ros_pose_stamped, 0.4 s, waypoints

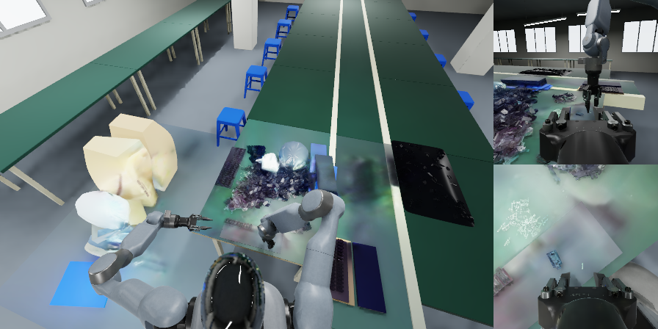R 380 -130 23, 0 0 -100, -81 -58 0, 43. L 440 190 184, 1 -99 -17, -100 -1 -1, 43. Camera -45 -37 1284, 64 2 -77, 1 -100 -2
right_pose: {position: {x: 0.3795, y: -0.1296, z: 0.0226}, orientation: {x: -0.889, y: 0.457, z: -0.001, w: 0.001}}
right_gripper: {position: 0.0432}
left_pose: {position: {x: 0.4398, y: 0.1903, z: 0.1837}, orientation: {x: 0.541, y: -0.541, z: 0.458, w: 0.452}}
left_gripper: {position: 0.0427}

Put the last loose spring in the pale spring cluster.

right_pose: {position: {x: 0.3858, y: -0.1408, z: 0.0147}, orientation: {x: -0.889, y: 0.457, z: -0.001, w: 0.000}}
right_gripper: {position: 0.0238}
left_pose: {position: {x: 0.4399, y: 0.1902, z: 0.1842}, orientation: {x: 0.541, y: -0.542, z: 0.458, w: 0.452}}
left_gripper: {position: 0.0422}
